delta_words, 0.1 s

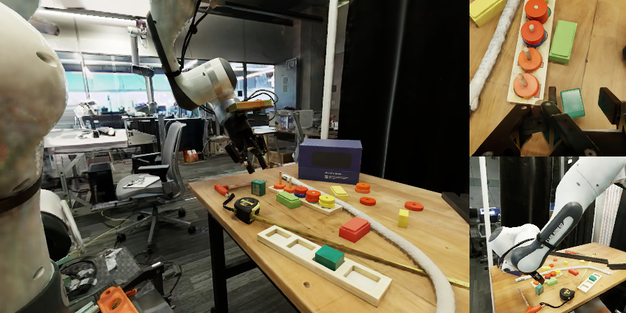R 62 179 653, 40 82 -42, -77 6 -63, 46. Camera 261, -1 21 98, 100 3 0

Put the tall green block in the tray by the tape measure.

R left 2 down 3 away 3 tipaway 6 cw 12 tipleft 1 open 1
